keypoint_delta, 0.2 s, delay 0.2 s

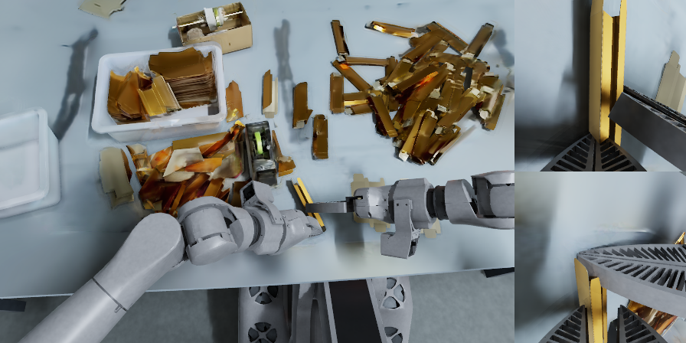R 122 707 241, -72 66 20, -69 -66 -29, 27. L 124 736 198, 61 76 20, 70 -64 30, 0. Camera 748, -1 91 42, 100 1 0

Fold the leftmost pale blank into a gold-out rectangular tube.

R499497502496496499502501501 L500500500
